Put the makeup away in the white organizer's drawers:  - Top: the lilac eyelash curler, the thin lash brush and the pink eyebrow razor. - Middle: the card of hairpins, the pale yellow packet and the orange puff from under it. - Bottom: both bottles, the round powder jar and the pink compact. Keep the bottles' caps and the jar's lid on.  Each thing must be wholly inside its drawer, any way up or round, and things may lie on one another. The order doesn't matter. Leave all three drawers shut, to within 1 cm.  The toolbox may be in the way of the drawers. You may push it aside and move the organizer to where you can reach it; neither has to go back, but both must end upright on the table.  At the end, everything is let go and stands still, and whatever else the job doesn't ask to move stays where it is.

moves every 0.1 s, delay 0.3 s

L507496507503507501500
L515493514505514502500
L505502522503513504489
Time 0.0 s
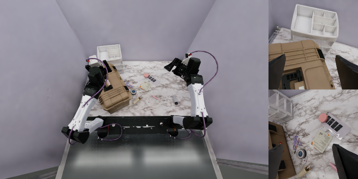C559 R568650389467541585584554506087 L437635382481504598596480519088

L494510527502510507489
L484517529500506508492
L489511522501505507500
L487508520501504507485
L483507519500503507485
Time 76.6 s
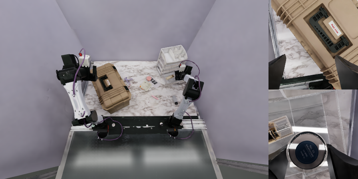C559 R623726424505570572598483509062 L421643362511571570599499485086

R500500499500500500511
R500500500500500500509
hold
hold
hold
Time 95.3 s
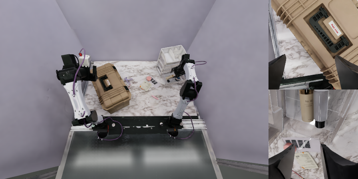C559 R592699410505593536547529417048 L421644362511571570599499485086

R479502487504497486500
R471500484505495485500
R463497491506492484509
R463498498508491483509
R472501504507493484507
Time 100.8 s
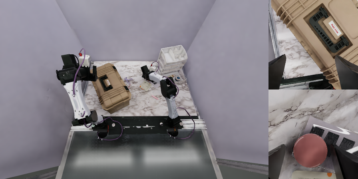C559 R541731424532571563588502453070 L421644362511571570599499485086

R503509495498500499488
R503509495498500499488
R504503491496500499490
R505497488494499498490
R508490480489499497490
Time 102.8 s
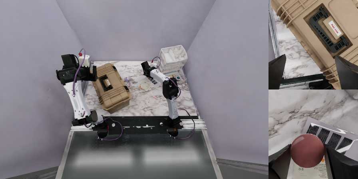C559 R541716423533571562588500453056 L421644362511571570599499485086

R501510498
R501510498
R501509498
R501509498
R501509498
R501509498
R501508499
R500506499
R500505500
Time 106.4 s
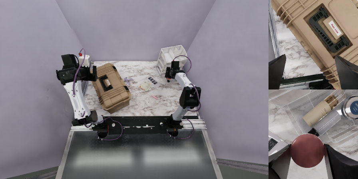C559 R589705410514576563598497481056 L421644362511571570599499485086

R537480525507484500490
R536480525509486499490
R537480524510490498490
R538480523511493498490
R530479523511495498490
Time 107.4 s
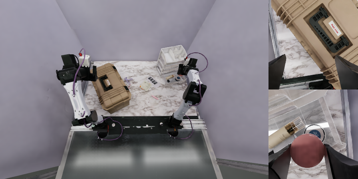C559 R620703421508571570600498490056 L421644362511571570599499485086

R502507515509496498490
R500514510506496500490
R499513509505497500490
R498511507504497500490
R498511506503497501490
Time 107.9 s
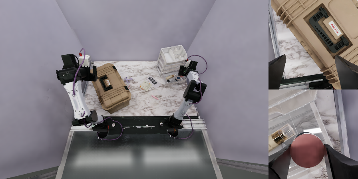C559 R625711424510569572599497489056 L421644362511571570599499485086

R499507507504497500490
R499501508505497500490
R498500507504497500490
R497498507504497500490
R497499507504497501490
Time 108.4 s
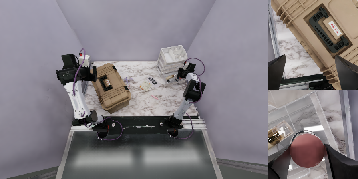C559 R625719423509570570599498489056 L421644362511571570599499485086

R496501506503497501490
R495502506503497501490
R494501506503497501490
R495499506504497501490
R497496507504497500490
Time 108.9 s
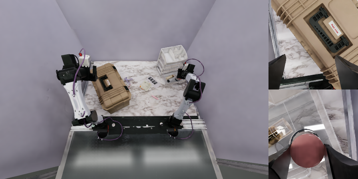C559 R624721422509571569599499489056 L421644362511571570599499485086

R498494508505497500490
R498492509505497500490
R498493509505497500490
R498493508504497500490
R497493508504497500490
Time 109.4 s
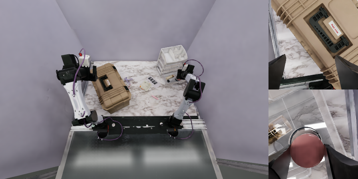C559 R624723422509572569599499489056 L421644362511571570599499485086

R498495506503498500490
R499496504
R499497503
R500498501
hold
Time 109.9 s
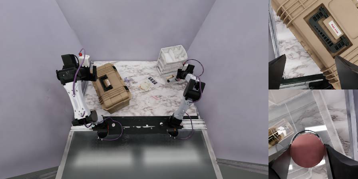C559 R624722423507570571600499491056 L421644362511571570599499485086

hold
R500499500500500500514
R500499500500500500511
R500499500500500500509
hold
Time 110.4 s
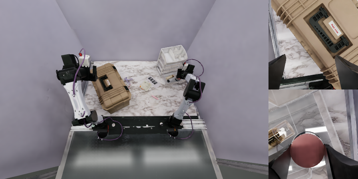C559 R624721424507569572600499491056 L421644362511571570599499485086

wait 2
R499495497498500501500
R498491494496500502500
R495487488493500503500
R494483483491500504500
R494467485494499503500
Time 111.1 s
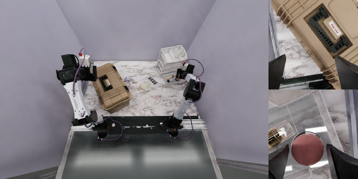C559 R624721423507570571600500491066 L421644362511571570599499485086

R495450489498499502500
R498434505508497498500
R501424519518495495500
R501422526524493493500
R502425529526493493500
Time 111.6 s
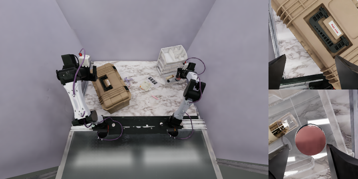C559 R622714421503574567600502492066 L421644362511571570599499485086

R494447511523492494488
R487465492520491496488
R479483473516490498491
R482489475512492498500
R484491476513492498481
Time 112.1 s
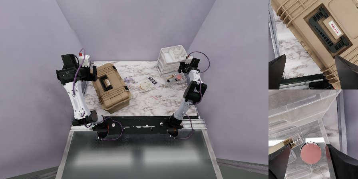C559 R621698428501557582600498501054 L421644362511571570599499485086

R486492475514492498481
R482497466514490498487
R486492472513492498500
R485488474517491497485
R483489473519490496485
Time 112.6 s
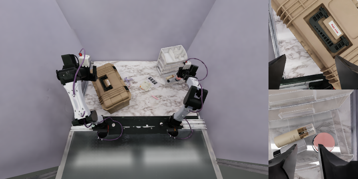C559 R612702415490550586599499512035 L421644362511571570599499485086

R481495467519490496489
R485501467517492496500
R489504471516495496500
R492510471515497496500
R495520478508500498500
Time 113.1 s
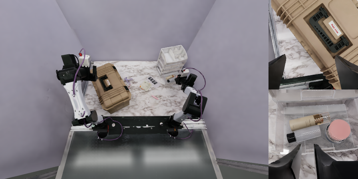C559 R604706402481538591597496522021 L421644362511571570599499485086

R498525485503501500500
R501527493499503502500
R502527495497503503500
R499528502495503504500
R496522512496504504500
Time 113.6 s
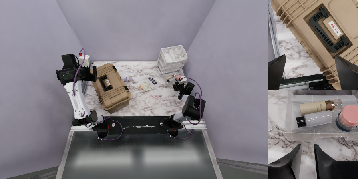C559 R601715393479532592597494524021 L421644362511571570599499485086

R493511527500503504500
R492499540504503503500
R499487537506504501500
R501483540508505501500
R500486540508505502500
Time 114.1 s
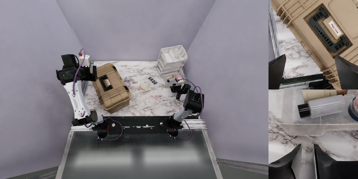C559 R597726397476538589597500526021 L421644362511571570599499485086

R496490548509504503500
R494492551509504503500
R494492549509504504500
R496490544508504504500
R498490536507504503500
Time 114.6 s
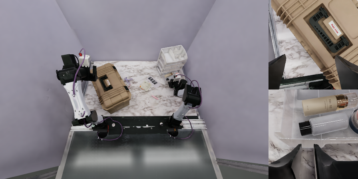C559 R593725412476532592597499526021 L421644362511571570599499485086

R500490530506504503500
R501491526506504503500
R501491523505504503500
R502491518505504502500
R502492515504504502500
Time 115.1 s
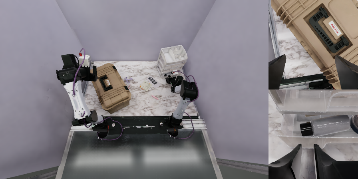C559 R590726424474526593596500527021 L421644362511571570599499485086

R501493514503503502500
R501494515503503502500
R500494515503502502500
R500495514503502502500
R500496513502502502500
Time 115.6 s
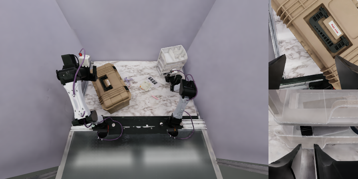C559 R589726428474524594596499527021 L421644362511571570599499485086

R501496510502502502500
R502495508502503502500
R503495506502503502500
R503495505502503502500
R503495505502503502500
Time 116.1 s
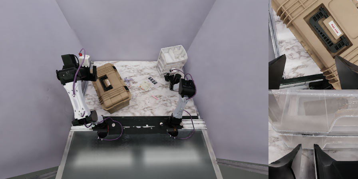C559 R588726431474523594596499527021 L421644362511571570599499485086

R503495505501503502500
R503494505501503501500
R502495504
R502496503
R502496502
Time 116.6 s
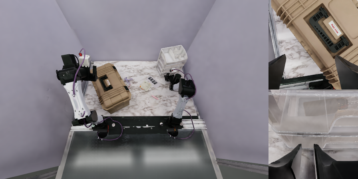C559 R588726432474522594596500526021 L421644362511571570599499485086

R501497502
R501497502
R502497502
R501497502
R501497501
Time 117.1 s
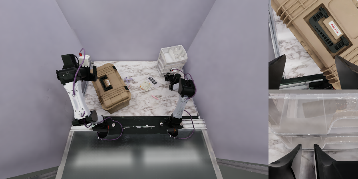C559 R588726432475522594597501525021 L421644362511571570599499485086

R501498501
R501498500
R501498500
R501498500
R500498500
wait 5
R502495491503498500500
R504492481504497499500
R504490475504495501500
R504491468503493504500
R517481480505493506511
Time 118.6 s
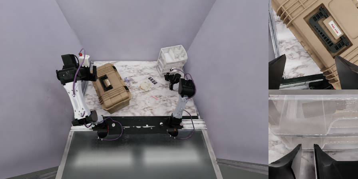C559 R588725432476521595597500525021 L421644362511571570599499485086

R528474492506494507511
R528477498505496506516
R522480502504498504509
R510488501502498503506
R504496499500497503500
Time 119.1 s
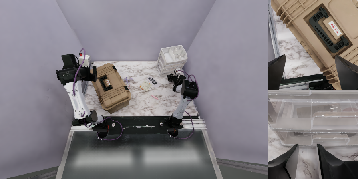C559 R599716429474511596597499526033 L421644362511571570599499485086

R505498498499498504500
R507500497499499504500
R507502497498500504500
R506504497498499503500
R506505497498499503500
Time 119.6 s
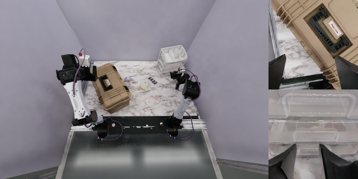C559 R603710432475505597597497525039 L421644362511571570599499485086

R506506497497499503500
R504509496497499504500
R501511495496499504500
R499513494495498504500
R498514494495498504500
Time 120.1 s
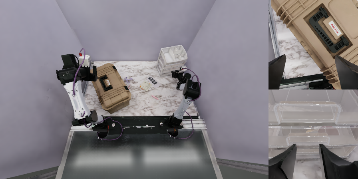C559 R606708433476503597597496524039 L421644362511571570599499485086

R498514494495498504500
R498514494495498504500
R499514494495498504500
R499513495495499504500
R498513496495499503500
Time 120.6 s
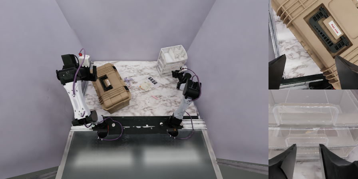C559 R606707433476502597597496524039 L421644362511571570599499485086

R497513497496500502500
R498511497497500501500
R498509497
R499507498
R499504499
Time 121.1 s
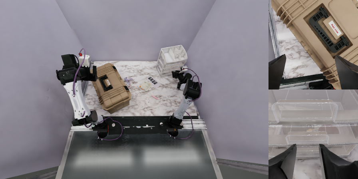C559 R606709432475504597597499525039 L421644362511571570599499485086

hold
hold
hold
hold
R497499506
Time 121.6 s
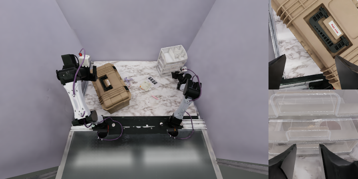C559 R606711431475506597597500525039 L421644362511571570599499485086

R494499512500499500500
R493499517500499500506
R494495521501499499506
R497490521503500499505
R500487519503501499500
R501488516503502499500
R501489516503502499500
R501489513503501499500
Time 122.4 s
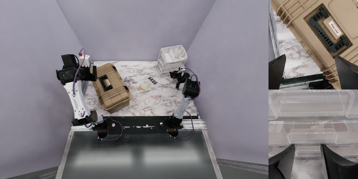C559 R603713435473507596596501527045 L421644362511571570599499485086

R501489511
R501490509502501499536
R501490509502501499536
R501490508502501499526
R498491507502499499512
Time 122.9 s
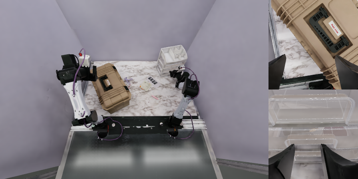C559 R603713437473507596596501527055 L421644362511571570599499485086

R498491506502499499512
R498491506502499500512
R498491505503499500512
R498491503503500500512
R499489500504499499512
